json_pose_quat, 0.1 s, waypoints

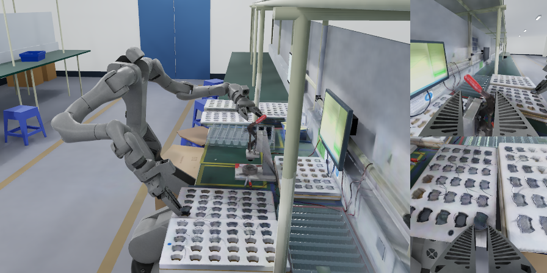R 305 -551 61, 56 7 -83, 14 -99 1, 25. L 600 -20 289, 34 -93 -17, -94 -34 0, 69. Camera 539 -1765 818, -10 93 -34, 99 11 0
{"right": {"position": [0.305, -0.551, 0.061], "rotation": [0.016, -0.954, -0.066, -0.292], "gripper": 0.025}, "left": {"position": [0.600, -0.020, 0.289], "rotation": [0.369, 0.627, -0.440, 0.526], "gripper": 0.069}}

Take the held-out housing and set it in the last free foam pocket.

{"right": {"position": [0.306, -0.551, 0.062], "rotation": [0.018, -0.954, -0.061, -0.294], "gripper": 0.044}, "left": {"rotation": [0.369, 0.627, -0.441, 0.526], "gripper": 0.070}}
